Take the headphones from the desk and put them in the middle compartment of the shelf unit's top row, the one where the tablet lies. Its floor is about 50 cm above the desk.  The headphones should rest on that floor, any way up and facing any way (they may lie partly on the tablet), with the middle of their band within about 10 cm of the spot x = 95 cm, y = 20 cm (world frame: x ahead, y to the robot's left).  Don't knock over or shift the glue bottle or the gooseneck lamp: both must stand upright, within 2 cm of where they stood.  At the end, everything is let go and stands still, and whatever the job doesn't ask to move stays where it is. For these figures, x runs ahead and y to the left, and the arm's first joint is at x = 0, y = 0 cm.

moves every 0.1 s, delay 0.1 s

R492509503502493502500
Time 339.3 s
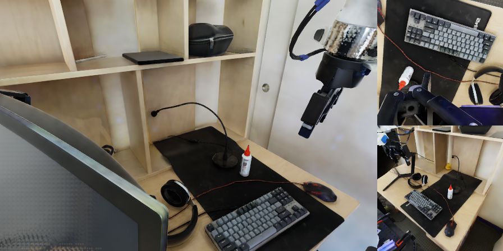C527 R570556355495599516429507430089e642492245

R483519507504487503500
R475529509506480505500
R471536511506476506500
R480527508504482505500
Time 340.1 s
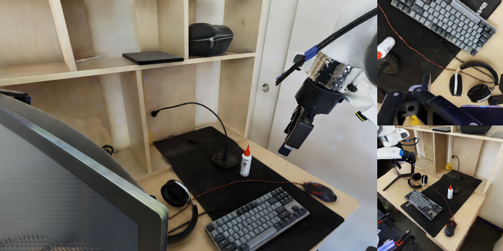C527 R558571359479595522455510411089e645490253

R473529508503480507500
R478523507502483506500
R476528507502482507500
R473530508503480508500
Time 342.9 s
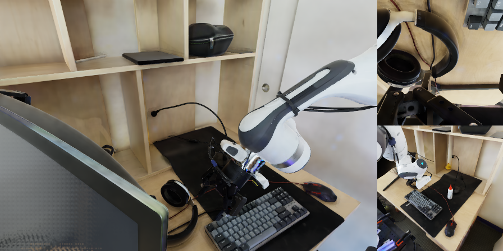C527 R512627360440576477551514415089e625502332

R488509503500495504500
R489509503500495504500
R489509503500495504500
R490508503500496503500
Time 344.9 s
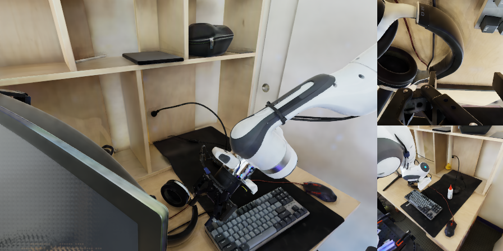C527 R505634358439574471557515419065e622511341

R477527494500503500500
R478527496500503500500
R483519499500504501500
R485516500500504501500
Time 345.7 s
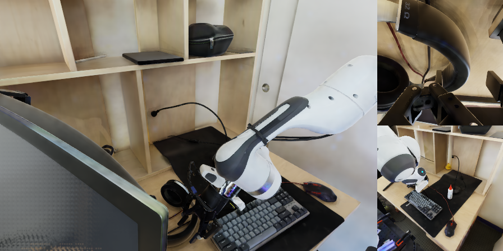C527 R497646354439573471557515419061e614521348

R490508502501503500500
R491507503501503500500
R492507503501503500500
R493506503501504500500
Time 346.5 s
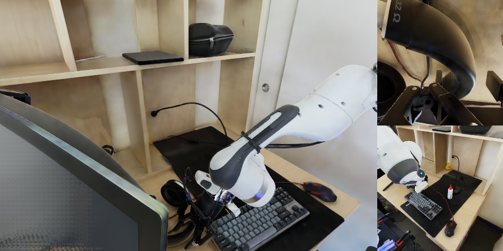C527 R494649353438573471557516419059e611525350

R498499505501503499460
R498499504501503499460
R498499503500503499463
R499500502500502499473
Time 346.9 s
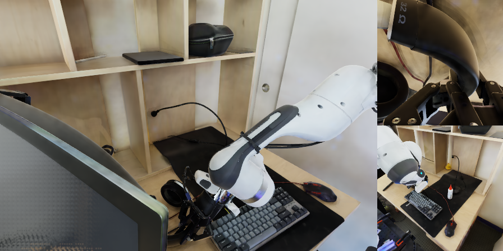C527 R493649354438573472555516418019e611525350

R499500501500501500482
R500500500500501500482
R500500500501501500482
hold
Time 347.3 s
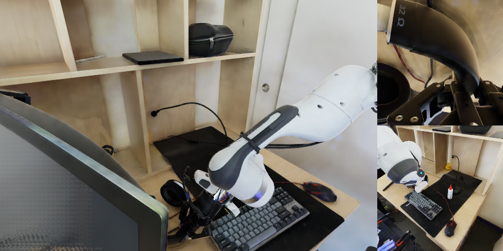C527 R493650354438574473554515418018e611525350

hold
hold
hold
R501478501
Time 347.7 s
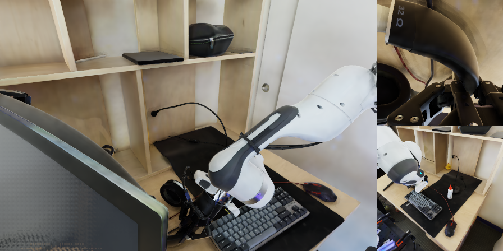C527 R493650354438574474554516417018e611524350

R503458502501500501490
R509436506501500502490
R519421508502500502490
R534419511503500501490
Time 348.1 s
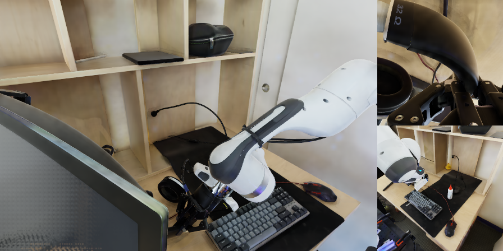C527 R490637357434571476551519416019e616519346

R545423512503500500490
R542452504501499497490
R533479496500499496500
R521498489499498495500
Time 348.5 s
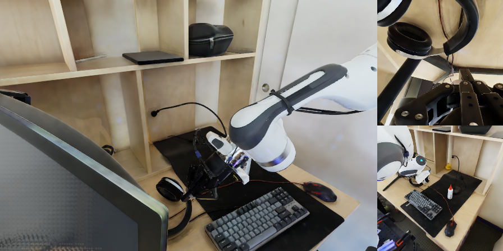C527 R499616363431570480549524416001e627509338

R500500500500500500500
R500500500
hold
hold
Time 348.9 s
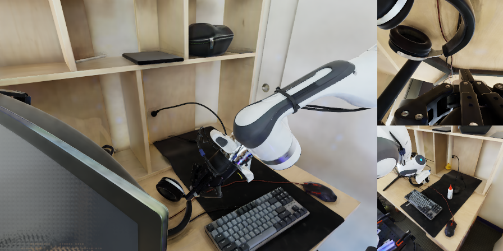C527 R500617363431570482548525416001e629507337

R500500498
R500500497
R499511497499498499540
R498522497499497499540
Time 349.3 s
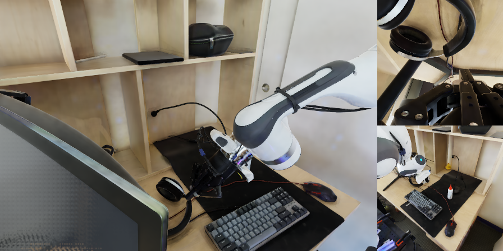C527 R500617363431570481548525416003e628508338

R495536496498496498540
R491544497499496498540
R490537499499496499538
R486537498500496500528
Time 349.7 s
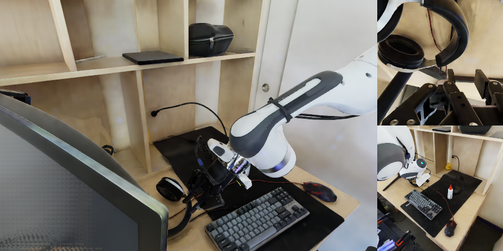C527 R499628361434572478551521417043e624512342

R483538499500496500519
R483539499501497500508
R485530501
R485526501
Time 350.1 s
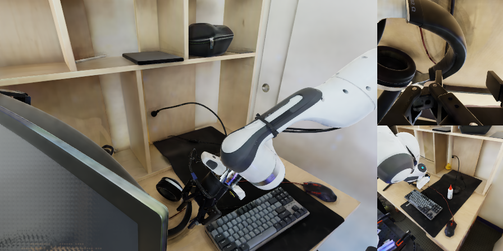C527 R495638359436573476553519418061e619519347

R486522502
R487520502502498501500
R488518502
R489515502
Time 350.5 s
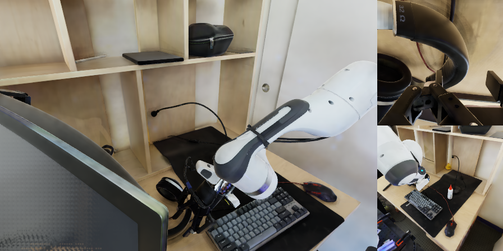C527 R492644358436572475553519418061e615524350

R490512503
R492511504
R493510504
R493510504502498500500
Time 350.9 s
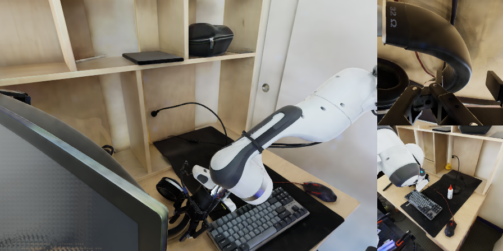C527 R490647357436572475554519418061e613528351

R494509504502498500500
R495507505502498500500
R496504505502498500500
R498502505502498500460
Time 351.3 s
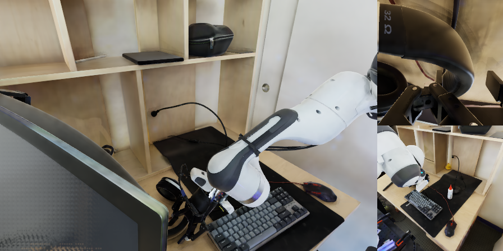C527 R488649357436572474554519418061e611529352

R498501505502498500460
R499501505502498500460
R499502504502498500460
R499502503502498500464
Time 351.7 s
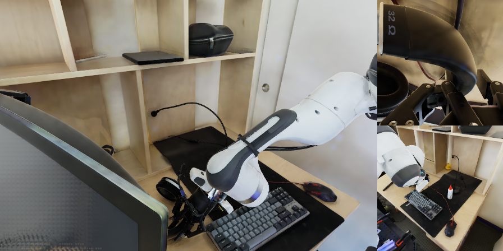C527 R488649358436572475554520418027e611529352

R500502501501499500474
R501502500501499500482
R501502500500499500482
R501501500500500500482
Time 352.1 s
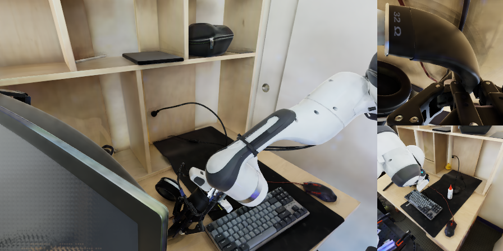C527 R488649358436572475555521419019e610529352

hold
hold
R502480501
R504460502501500501490
R509437506501501501490
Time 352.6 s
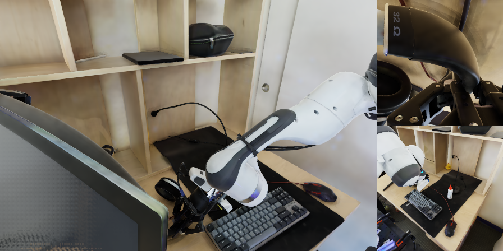C527 R487648359435572475555521419018e612527351

R517420508502502502490
R529414512502503501484
R530437506502502499484
R536442506502503498484
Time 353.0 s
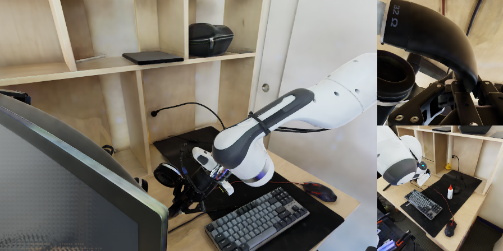C527 R490627365431569477553526419017e620519347

R528464499501503498490
R519475495500502498490
R512487492499502497490
R506491491499501497490
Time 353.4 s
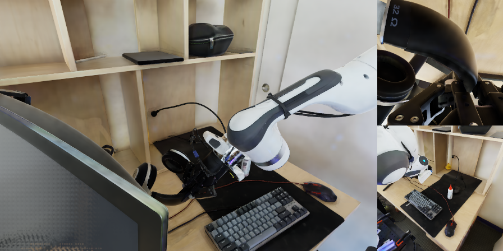C527 R495620366431569479552527419017e627513342

R504491492
R504490494
R504491496
R505494498
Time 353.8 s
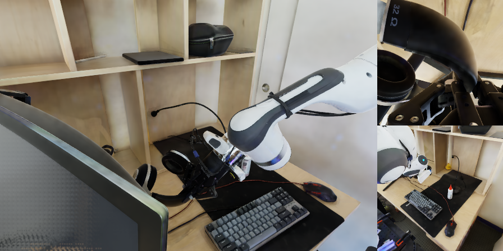C527 R495618365432570479552526419017e627511341

R504497499
R502499500
hold
hold
